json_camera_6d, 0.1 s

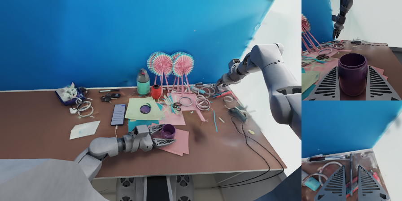R 499 -110 873, 8 20 98, 99 7 -10, 38. L 95 169 630, 89 -7 45, 38 68 -63, 83. Base. Head 0 47. Camera 627, 0 -68 -74
{"right": {"position": [0.499, -0.110, 0.873], "rotation": [0.092, -0.976, 0.197, 0.992, 0.074, -0.099], "gripper": 0.038}, "left": {"position": [0.095, 0.169, 0.630], "rotation": [0.262, -0.731, -0.630, 0.376, 0.678, -0.631], "gripper": 0.083}, "base": [0.000, 0.000, 0.000], "head": [0.000, 0.828]}

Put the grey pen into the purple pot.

{"right": {"position": [0.504, -0.101, 0.896], "rotation": [0.108, -0.976, 0.189, 0.991, 0.091, -0.096], "gripper": 0.022}, "left": {"position": [0.095, 0.169, 0.630], "rotation": [0.262, -0.731, -0.629, 0.376, 0.678, -0.631], "gripper": 0.042}, "base": [0.000, 0.000, 0.000], "head": [0.000, 0.826]}
